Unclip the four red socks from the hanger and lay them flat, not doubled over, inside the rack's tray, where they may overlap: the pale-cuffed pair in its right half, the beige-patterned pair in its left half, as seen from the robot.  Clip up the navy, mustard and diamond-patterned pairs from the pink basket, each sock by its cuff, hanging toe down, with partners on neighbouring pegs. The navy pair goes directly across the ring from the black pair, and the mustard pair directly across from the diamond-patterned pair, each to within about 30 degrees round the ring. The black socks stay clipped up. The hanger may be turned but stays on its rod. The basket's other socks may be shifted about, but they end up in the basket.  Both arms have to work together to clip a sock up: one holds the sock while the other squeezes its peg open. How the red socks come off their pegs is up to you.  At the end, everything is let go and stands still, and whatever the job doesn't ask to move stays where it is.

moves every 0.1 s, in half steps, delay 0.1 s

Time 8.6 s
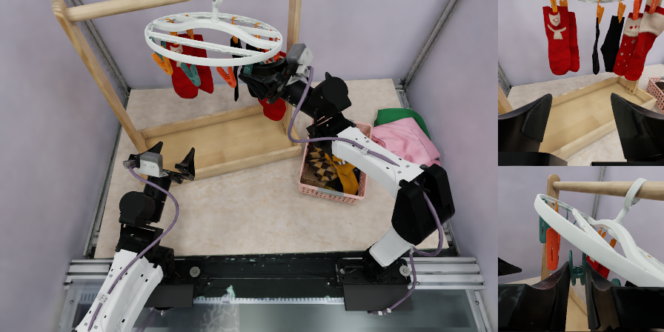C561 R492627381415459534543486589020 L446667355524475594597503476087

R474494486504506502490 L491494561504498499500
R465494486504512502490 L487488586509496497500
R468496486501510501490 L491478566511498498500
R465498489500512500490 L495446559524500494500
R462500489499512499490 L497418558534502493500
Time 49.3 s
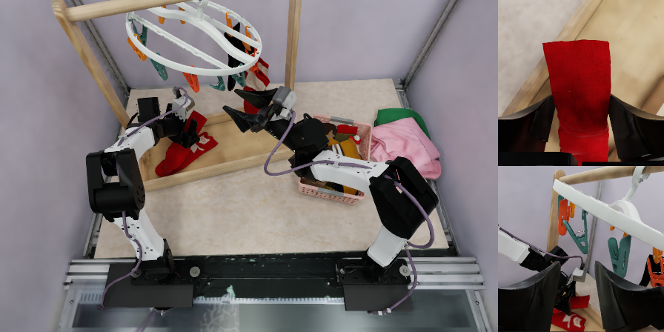C561 R486642375423448536548488587050 L442718401552563557574499433074

R550492557493488496500 L502554479467508529490
R538494561492484494500 L502550479468508527490
R532494569489482494500 L502550482468510527490
R531506580485482490500 L505550482472508523490
R532518587481482488500 L503552480477508519490
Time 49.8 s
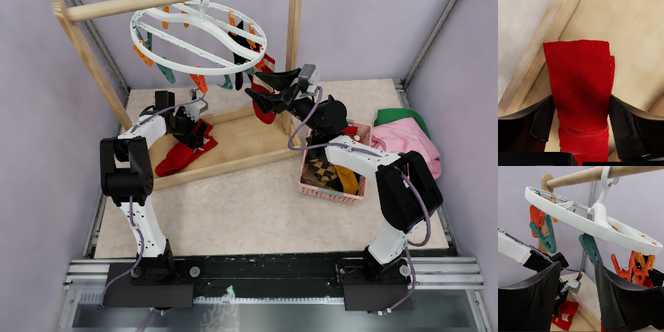C561 R499640389420450534544490589050 L444728402541581542572500431074

R533518585479480487500 L502550479481506515490
R516512559485484490500 L501532483485506511490
R503510533488488493500 L502516487491506505490
R490506510490492495500 L502506487493506504514
R487498504496496498500 L502506484494506503513
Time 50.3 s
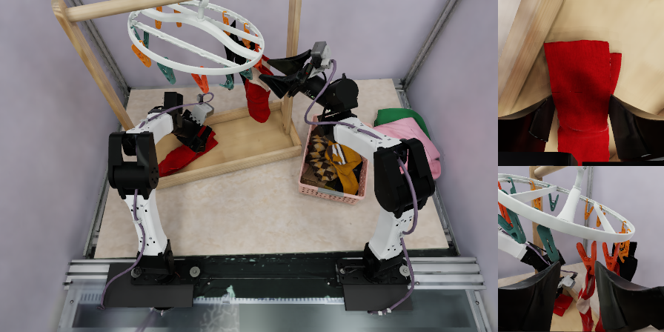C561 R505643399416456532537495593050 L444734401537585537572499431075

R488496508 L502506484494506503512
R490494510 L503508483493506501500
R491494508 L505508485493506501500
R494500508 L503508486493504501500
R498504507 L503506486494504500500
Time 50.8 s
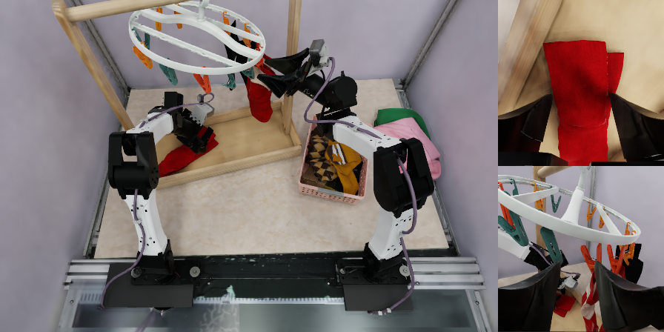C561 R504642399415457530535496593050 L444734401536586536571500429086

R501504507 L499476484502502493500
R503500506 L494446481509500486500
R503496503 L491420478516500479500
R503494503 L512396481528498471500
R503494503 L528378498544494465500
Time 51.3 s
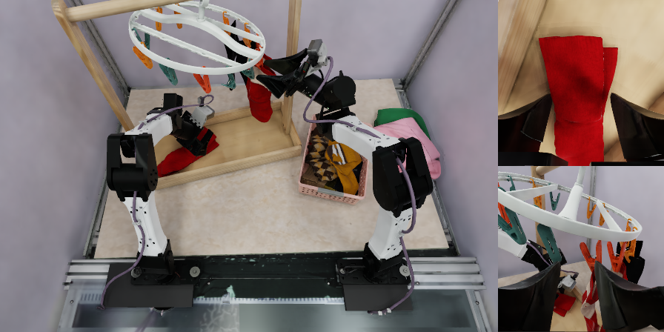C561 R503643400415458531536497593050 L444730396540585535570497428086

R501494501 L552376512554492461500
L569378523559490458500
L577380532561488457500
L584378537564488457500
L584372537565488455500
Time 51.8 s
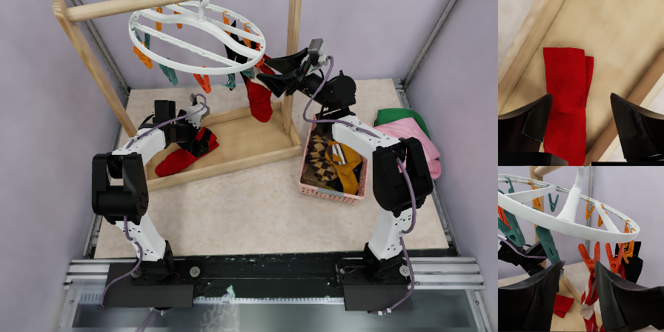C561 R503643400415457532536497593050 L451719393549570552573500432086

L581366537567486454500
L577360538568486453500
L574354535571484453500
L570352533571482453500
L565348532571480453500
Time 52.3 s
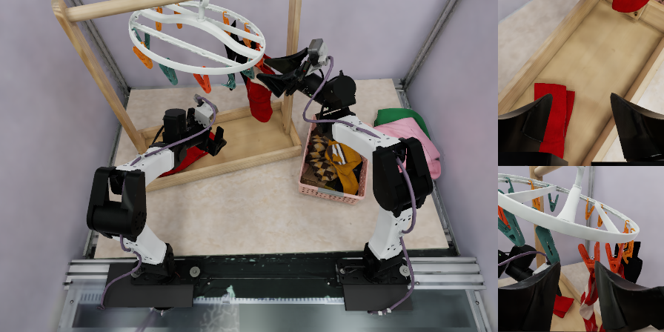C561 R504643400415457532536497593050 L467708394558541571577503436086

L541362530559484461500
L537358528559482461500
L537356522561482460500
L548356513564480457500
L556358508565482453500
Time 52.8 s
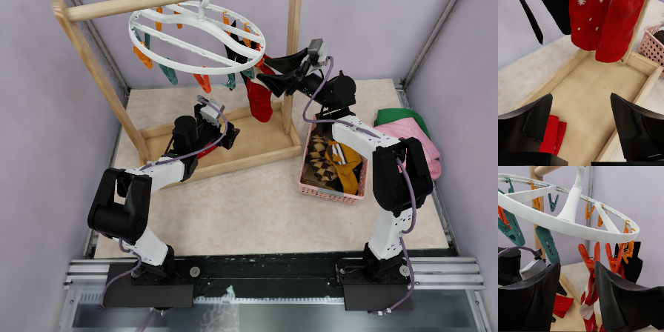C561 R503643400415457532536497593050 L478695397557513581581507442086

L535382508552484462500
L522392509548484461500
L511396506545484463500
L516396502545484460500
L511410498538488467500
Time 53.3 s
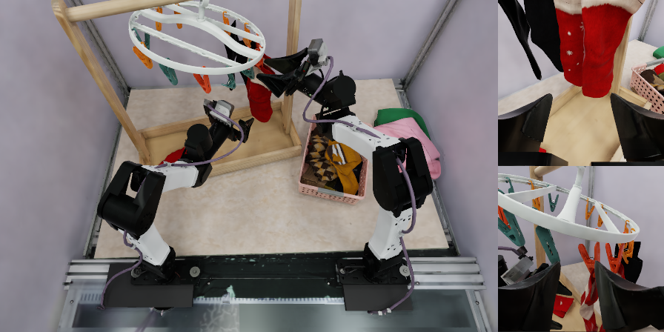C561 R503643400415457532536497593050 L487686398554490584584508447086

L509408495536490469500
L500406497535490470500
L501406499532492470500
L501412499531492471500
L503412497529494473500
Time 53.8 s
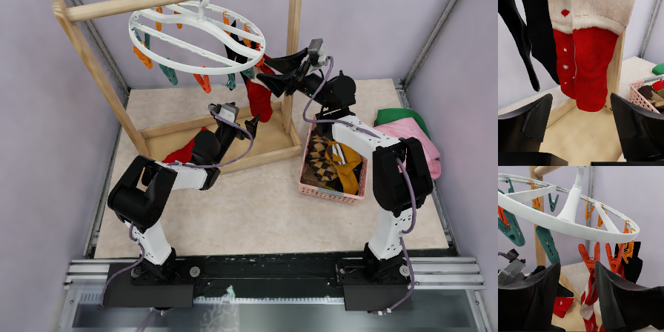C561 R503643400415457532536497593050 L492682398550478584586507450086

L500414497529494473500
L500416497529494475500
L500418494529494475500
L495424494525496477500
L490430493523496478500
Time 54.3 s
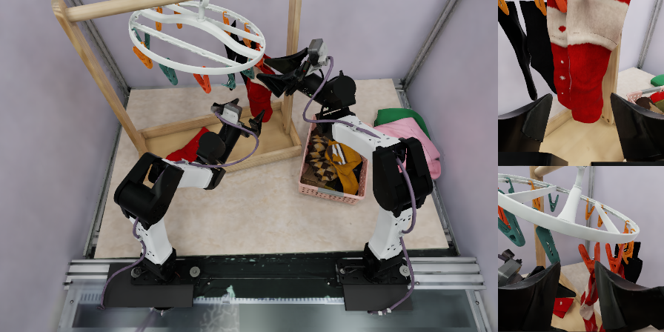C561 R503642400415457532536496593050 L495679398547470583587505452086

L486434494520496481500
L487436495519496482500
L487440495518498484500
L489440494518498484500
L489444494516498485500
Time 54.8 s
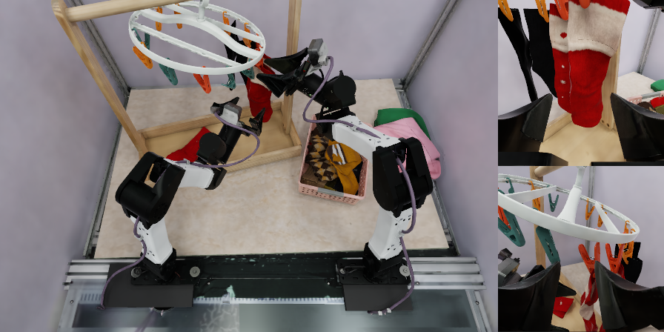C561 R503642400415457532536496593050 L495676398546466582588505453086

L489454494513498488500
L492464494510500490500
L495476494507500493500
L497484497
L500490497
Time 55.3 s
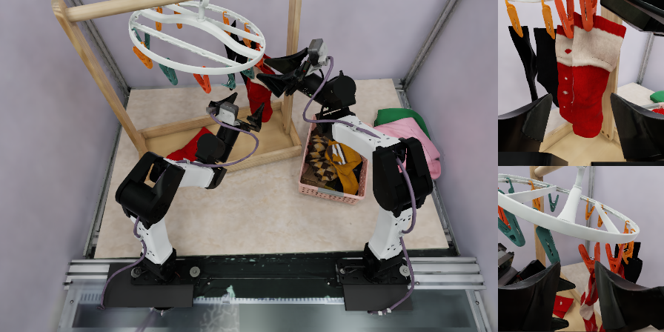C561 R503642400415457532536496593050 L494671398543459580589503454086

L499496499
hold
hold
R500504508501512499500 L522498518499510501500
R501504516503522497500 L539496532499520501500
R499506517501524499500 L541500535499520501500
